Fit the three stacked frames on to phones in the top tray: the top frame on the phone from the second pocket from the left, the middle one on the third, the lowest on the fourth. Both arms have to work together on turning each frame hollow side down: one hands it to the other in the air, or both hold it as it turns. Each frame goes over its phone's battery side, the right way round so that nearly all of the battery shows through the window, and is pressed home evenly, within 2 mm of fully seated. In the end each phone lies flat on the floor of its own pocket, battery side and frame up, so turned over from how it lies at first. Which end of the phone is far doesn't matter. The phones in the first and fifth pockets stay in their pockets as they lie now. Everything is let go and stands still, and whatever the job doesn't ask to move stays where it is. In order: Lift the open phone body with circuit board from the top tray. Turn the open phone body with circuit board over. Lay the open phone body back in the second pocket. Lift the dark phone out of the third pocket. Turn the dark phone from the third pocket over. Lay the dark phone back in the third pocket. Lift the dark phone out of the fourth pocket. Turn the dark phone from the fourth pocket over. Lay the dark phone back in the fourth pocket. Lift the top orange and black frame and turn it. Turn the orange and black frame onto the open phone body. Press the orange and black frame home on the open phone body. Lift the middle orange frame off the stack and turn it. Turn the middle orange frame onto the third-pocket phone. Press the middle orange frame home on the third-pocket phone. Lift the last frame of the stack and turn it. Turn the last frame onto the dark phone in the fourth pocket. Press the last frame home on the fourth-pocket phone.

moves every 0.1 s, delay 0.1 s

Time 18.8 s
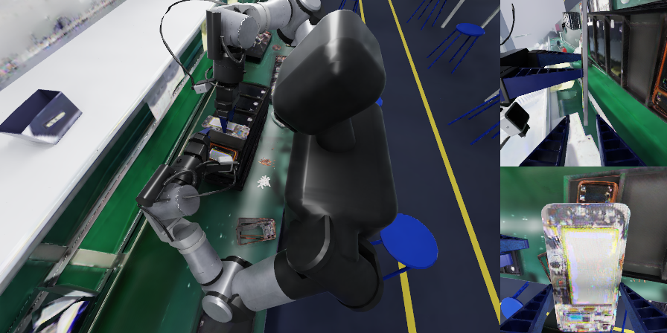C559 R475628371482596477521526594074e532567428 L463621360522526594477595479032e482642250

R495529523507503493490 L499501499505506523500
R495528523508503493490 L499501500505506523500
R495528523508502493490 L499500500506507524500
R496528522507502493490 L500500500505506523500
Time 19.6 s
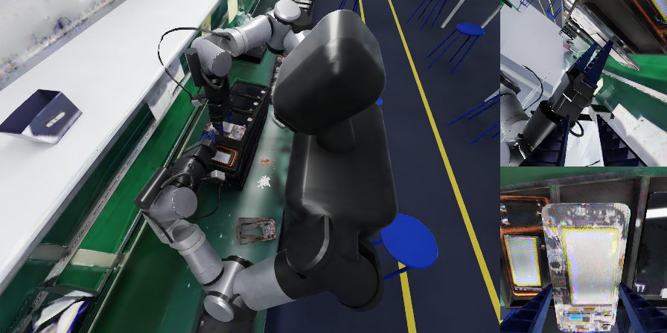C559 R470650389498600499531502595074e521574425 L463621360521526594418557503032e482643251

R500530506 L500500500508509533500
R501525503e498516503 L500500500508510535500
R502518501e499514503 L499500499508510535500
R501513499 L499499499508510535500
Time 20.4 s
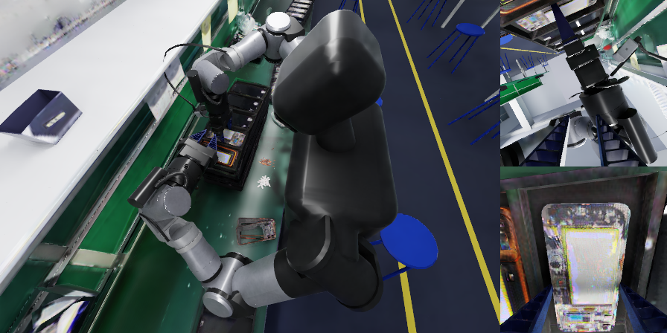C559 R469664391500600501532499595074e518581425 L463621360522526594415457531032e482643253

R501502501 L499499500508509535500
R501502501500500500514 L499500500508510535500
R501502501 L499500500508510535500
R501502500 L500500500508509535500
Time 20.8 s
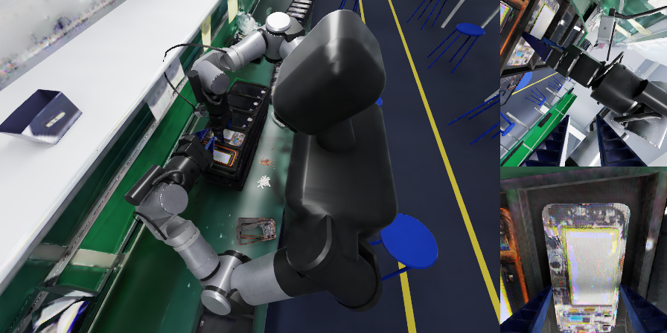C559 R469665392500600501532499595077e518581426 L463621360522525594455417533032e480642254

R501501499500500500496 L500499500508509535500
R501492499 L500499500508510535500
R501484499 L499499500508510536500
R503478512 L499500500504505520500
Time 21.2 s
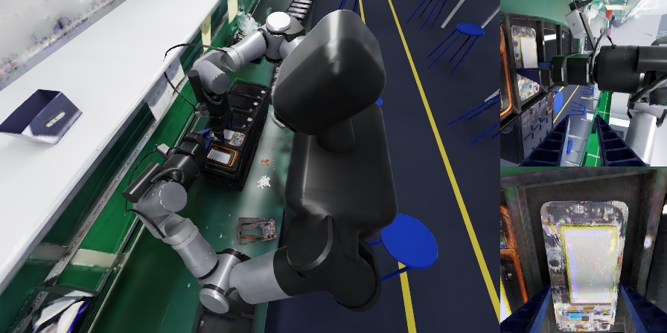C559 R470663392501600501532499595077e519581426 L463621360522525594508403524032e479641255

R506479524 L500500499500501504500
R505486520
R505494521
R508497527
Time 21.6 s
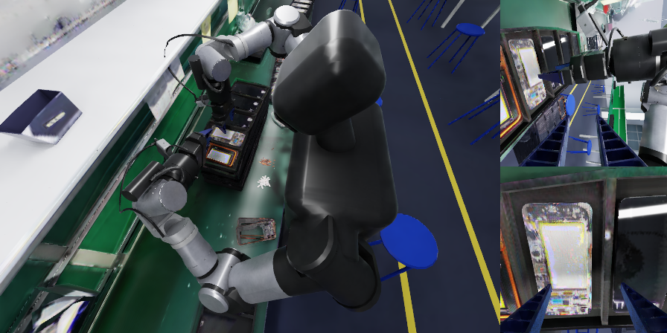C559 R472657399500600501532499595077e524578428 L463621360522526594519404522032e479641255

R509499529500500500500
R505500516
R504500513
R505499514
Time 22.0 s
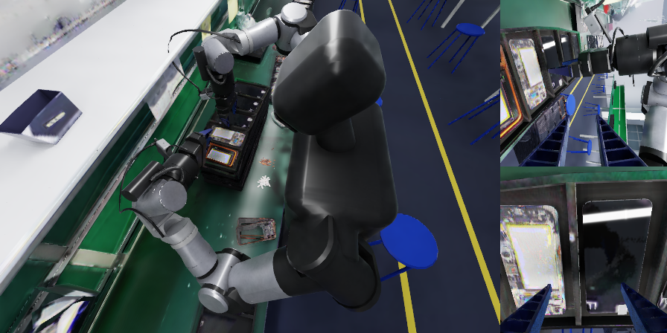C559 R474657408500600501531499595077e529577431 L463621360522526594519404522032e479640255

R505499515
R504500511
R504500509
R503500508
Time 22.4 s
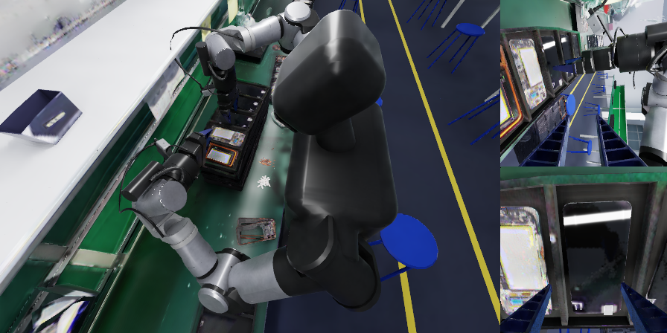C559 R476656413500600501531499595077e532577432 L463621360522526594519404522032e479640255

R503500507
R503501506
R503501506
R503500506
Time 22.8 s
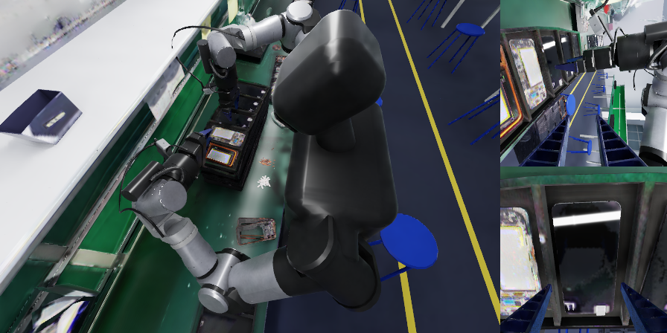C559 R477656416500600501531499595077e534577432 L463621360522526594519404522032e479640255

R502500504
R501500502
hold
hold
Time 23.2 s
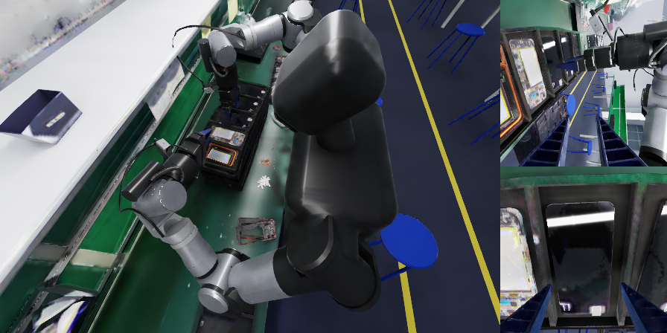C559 R477656417500600501531499595077e534577432 L463621360522526594519404522032e479640255

hold
R487501504501500502489
R472503508502500505489
R465503508502499507493
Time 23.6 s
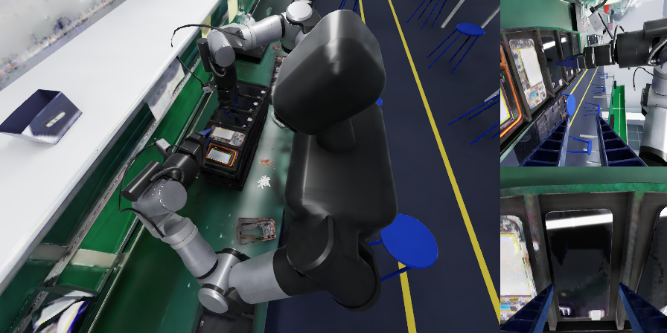C559 R473657418498600502531499595070e533577432 L463621360522526594519404522032e479640255

R466502509502500507500
R479501506501500505500
R482501504501500504500
R481501505501500504500
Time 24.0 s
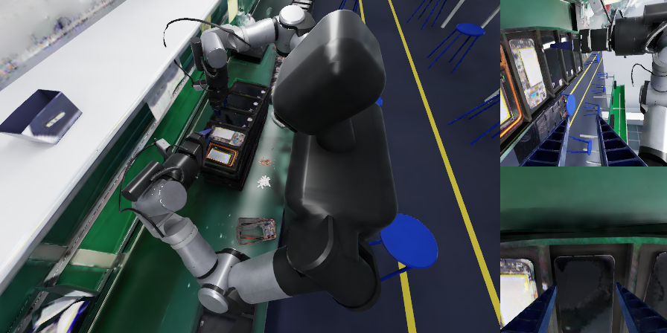C559 R462658421489599504531499595066e528579430 L463621360522526594519404522032e479640255

R481501504501500504500
R486501504
R493505502
R498508501
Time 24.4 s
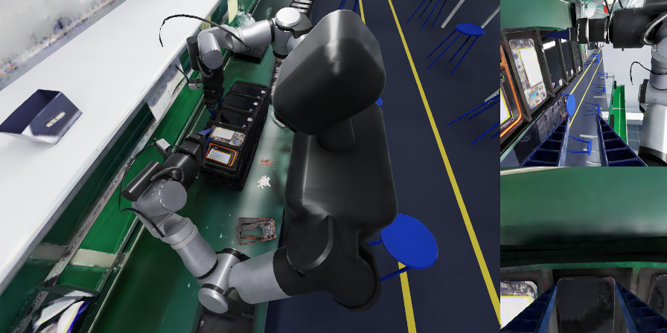C559 R456659423485599505531499595066e525580429 L463621360522526594519404522032e479640255

R500509500
R500505499
R500504499
R500505500
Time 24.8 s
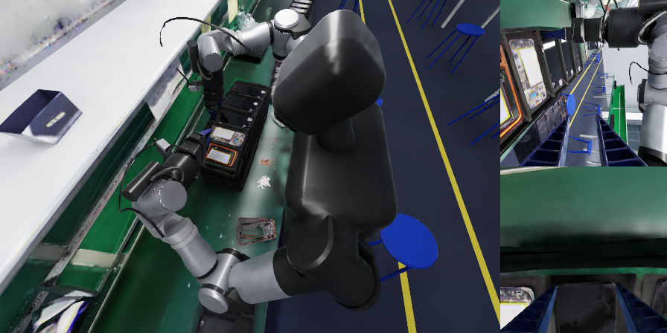C559 R456661423485599506531499595066e525581429 L463621360522526594519404522032e479640255

R500506500
R500506500
R500506500e501507502
R500504500
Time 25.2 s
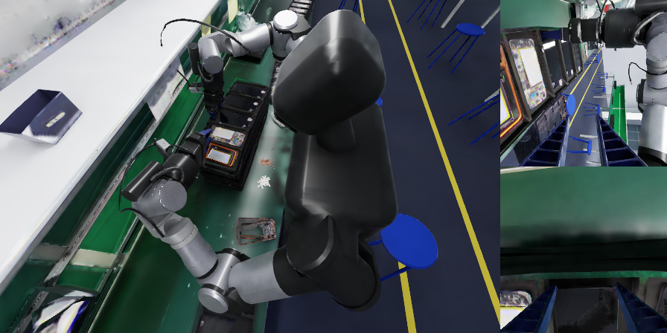C559 R456663423485599506531499595066e525582430 L463621360522526594519404522032e479640255

R500501498
hold
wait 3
R502499498
R505499498
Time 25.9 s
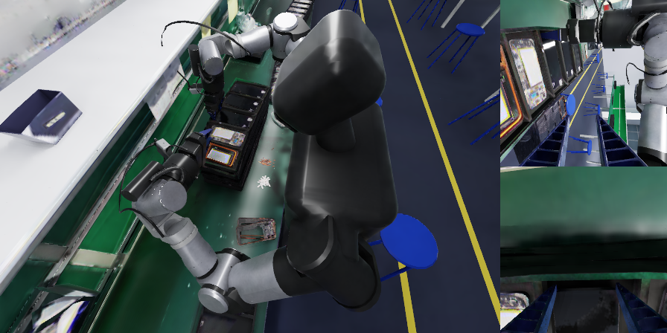C559 R456664423485599506531499595066e525583430 L463621360522526594519404522032e479640255

R505500501
R504500503
R505500504
R505500505
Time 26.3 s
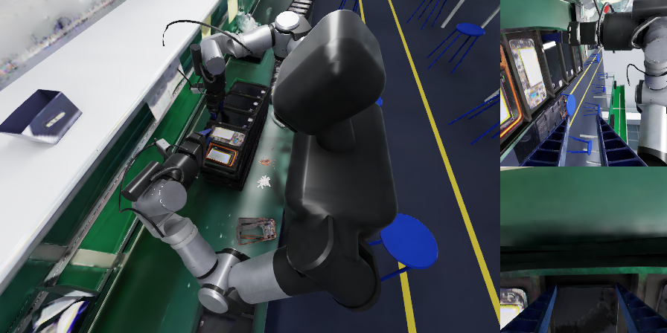C559 R457664423485599506531499595066e526583431 L463621360522526594519404522032e479640255

R503501503
R502501501
R497500502
R493500503
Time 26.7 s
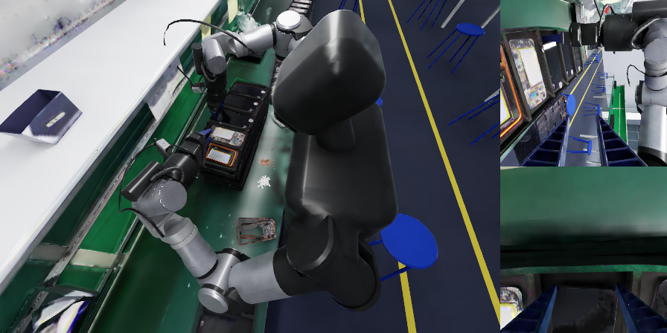C559 R458664425485599506531499595066e527582431 L463621360522526594519404522032e479640255

R494491501
R497481500
R511483495499500498512
R526490490498500495512
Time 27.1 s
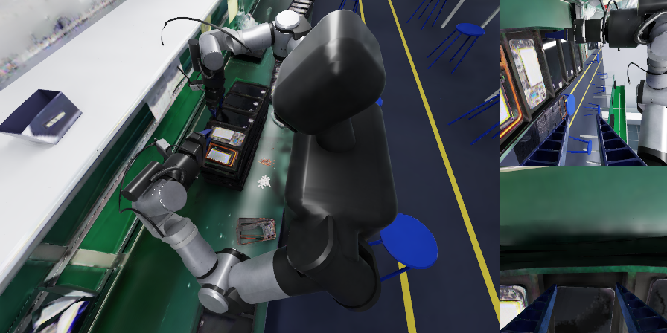C559 R458660425486599505531499595068e526582430 L463621360522526594519404522032e479640255

R530495488498499494507
R518496492499499496500
R515496494499500497500
R516496493499500497500
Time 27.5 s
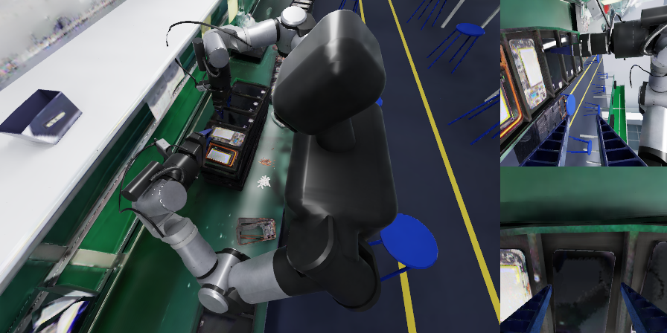C559 R467658421494600503531499595077e530580432 L463621360522526594519404522032e479640255

R515496494499500497500
R511497494499500497500
R509497496
R507497497499500499500
